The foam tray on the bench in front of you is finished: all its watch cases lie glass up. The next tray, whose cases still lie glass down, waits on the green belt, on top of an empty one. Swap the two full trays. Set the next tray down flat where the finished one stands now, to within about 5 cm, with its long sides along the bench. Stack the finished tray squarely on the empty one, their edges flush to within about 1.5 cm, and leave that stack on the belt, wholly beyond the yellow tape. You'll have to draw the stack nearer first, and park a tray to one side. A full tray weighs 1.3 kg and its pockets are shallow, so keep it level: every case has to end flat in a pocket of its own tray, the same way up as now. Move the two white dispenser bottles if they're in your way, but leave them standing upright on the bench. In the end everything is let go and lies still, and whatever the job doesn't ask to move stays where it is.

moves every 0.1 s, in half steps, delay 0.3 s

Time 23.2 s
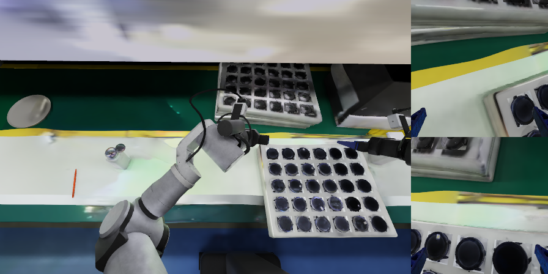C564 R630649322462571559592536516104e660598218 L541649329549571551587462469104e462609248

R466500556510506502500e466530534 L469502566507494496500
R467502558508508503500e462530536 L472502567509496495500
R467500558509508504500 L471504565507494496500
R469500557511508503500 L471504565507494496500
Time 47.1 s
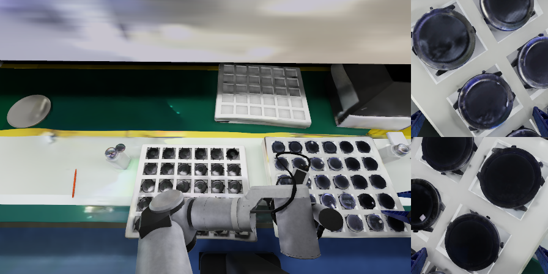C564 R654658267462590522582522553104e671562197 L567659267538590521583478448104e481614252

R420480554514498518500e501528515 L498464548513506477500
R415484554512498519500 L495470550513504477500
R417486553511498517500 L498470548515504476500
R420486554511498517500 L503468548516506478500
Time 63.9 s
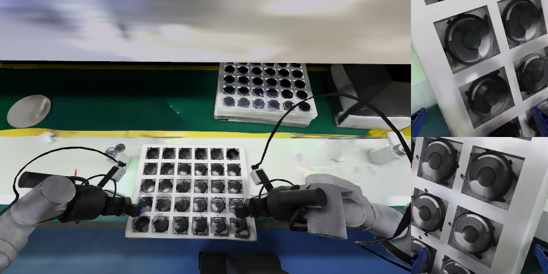C564 R533667267457589515588537529104e623616245 L441668268542590514588463469104e424561212

R480504497501500502500 L520504503
R474492498501498506500 L522498504502502495500
R470484495500496509500 L524494503501504493500
R470480495500496509500 L522492504502502495500
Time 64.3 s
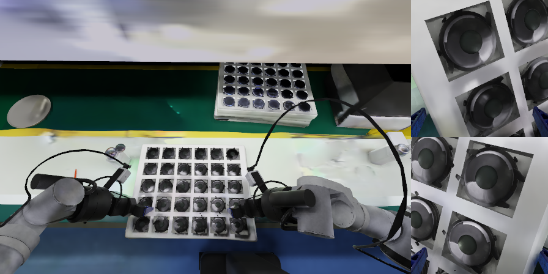C564 R531672267458589514588537529104e621617244 L443672268542590514588463470104e424565212

R470476495500498509500 L527488504502502495500
R484476499502498508500 L537488505501502493500
R496476505503498510500 L548486509501502493500
R515480510503498510500 L568488514501504493500
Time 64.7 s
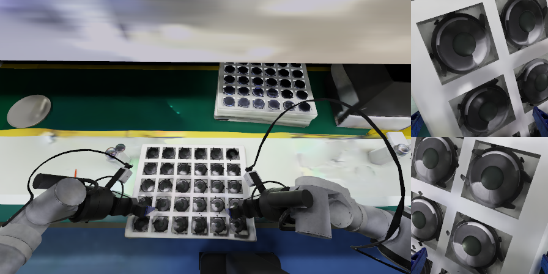C564 R530672267457589514588537529104e620617244 L444672268543589514588463469104e424566212

R525480514501498511500 L581490516501504493500
R536482517502498508500 L593490518501504493500
R540482520503498510500 L595490518502504495500
R540482520503500510500e550486476 L598488518503506492500e503520510
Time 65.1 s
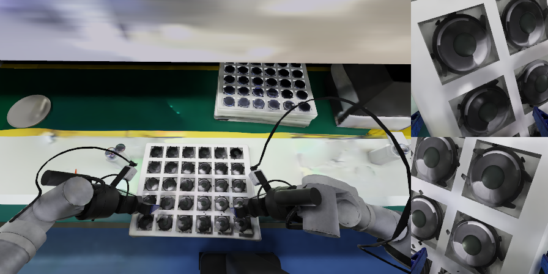C564 R535671268457589514588537530104e625616243 L450671270543589514588463470104e424565213

R540482520503500510500e545486474 L598488518503506492500e503528510
R542482519502500508500 L599488520503504492500
R543482521502500508500 L601486519503504492500
R543484521503498510500 L599486520503504492500
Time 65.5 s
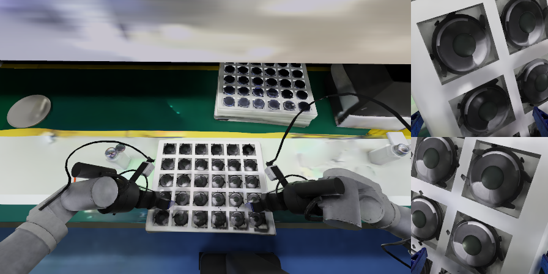C564 R548671271457589514588537530104e636612240 L463671273542590514588463470104e425567216

R543484521503500510500 L601486519503504492500
R543484521502500508500 L601486519503504492500
R543486521504500507500 L600484517503504492500
R542486523504500507500e531478477 L600484517502504490500
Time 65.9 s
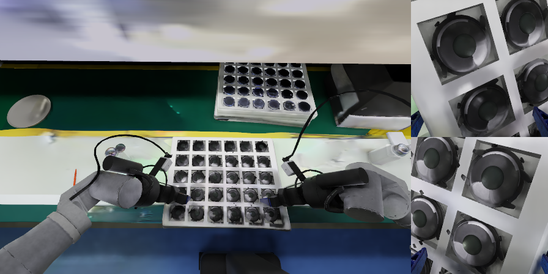C564 R560671275457589514588538530104e646607236 L475671277542590514588463470104e425571219

R543488521502500508500 L602484518502506490500
R543488522502502508500 L602482518504504491500
R543486522502500508500 L602482518504504491500
R543488521504500507500 L601482516503506489500e532554531
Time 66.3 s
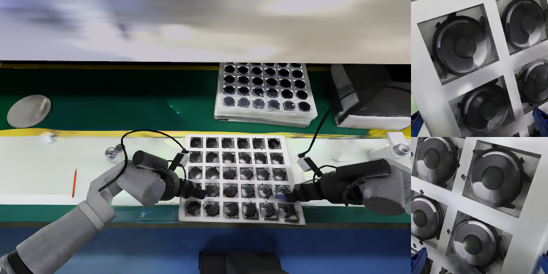C564 R574671278457589514588537530104e654601232 L489671280542590513588463470104e428579224

R542488523503500505500 L601480516503506489500e536554530
R527488517501500506500 L589480514502504490500
R518488517502500508500 L577480513504504491500
R498490510503500510500 L558482508504502491500
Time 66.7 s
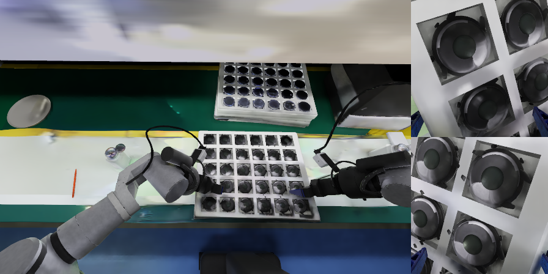C564 R590671282457589515588537529104e661594228 L505672284542590513588463469104e434589231

R488490507502500508500 L547484503502504490500
R488492502503500505500 L530486500503504492500
R496494505501500502500 L519488501503502494500
R505496502500500500500 L508492503503502496500
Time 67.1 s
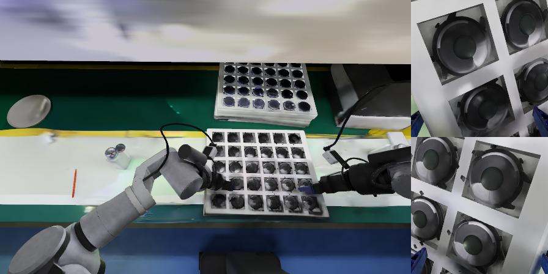C564 R597671284457589515588537529104e663590227 L512672286542590514588463470104e438594234

R515498503502502499500e503500492 L496494505502500499500
R522496502e504498486 L487490505
R526494502 L480488504
R522468507503502501500 L480466506504500498500
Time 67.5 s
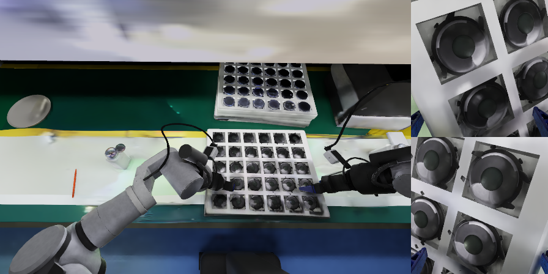C564 R598671285457589515588537529104e663589226 L512671286543589513587463469104e438593235

R519442510507502501500 L487442509505498497500
R516418514510502502500 L488418515510498497500
R517408516508504503500 L487408514510498497500
R518410517510504502500 L486408512509498495500e477454483
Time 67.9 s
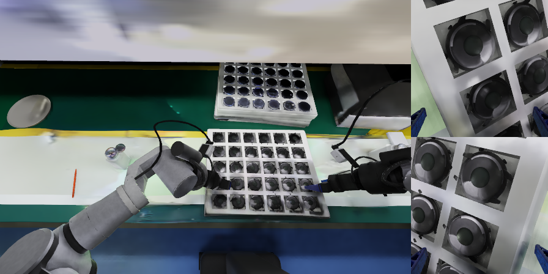C564 R602666285457589517588538528104e665586224 L509666288543589515587462469104e435589233

R517414516510502502500 L486414512509498495500e482458483
R511444508505502502500e509472486 L489444508506498499500
R508468507e503492489 L494468506
R503488501 L499486498
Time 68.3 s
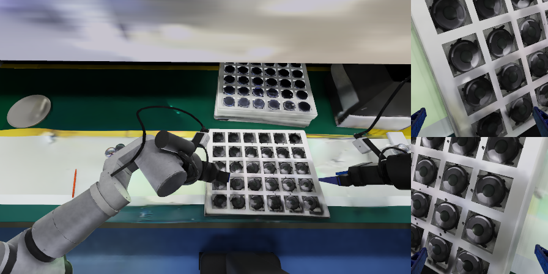C564 R605648288455586523588538528104e670575222 L506648291546586521587462469104e430580232

R502496504 L500494500
hold
hold
hold
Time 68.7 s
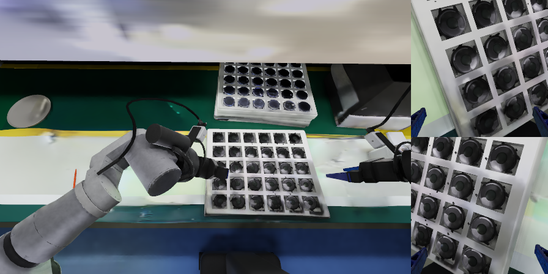C564 R606642289455586525588538528104e671572220 L505642292546586523587462469104e429576231

hold
hold
hold
hold
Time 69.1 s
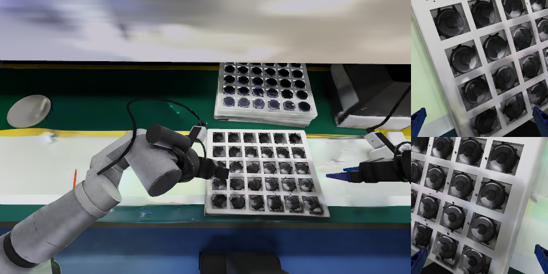C564 R606642289455586525588538528104e671572220 L505642291546586523587462468104e429576231

hold
hold
hold
hold
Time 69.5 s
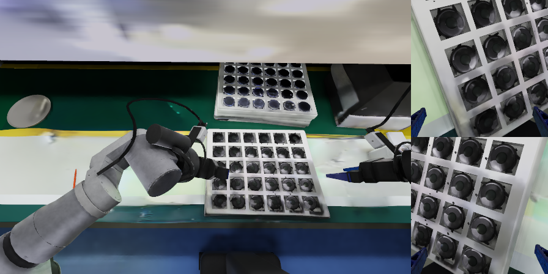C564 R606642289455586525588538528104e671572220 L505642291546586523587462468104e429576231

hold
hold
hold
hold
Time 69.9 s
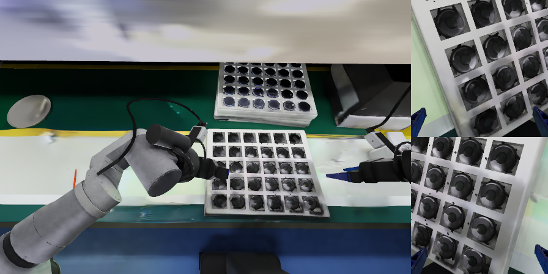C564 R606642289455586525588538528104e671572220 L505642291546586523587462468104e429576231

done
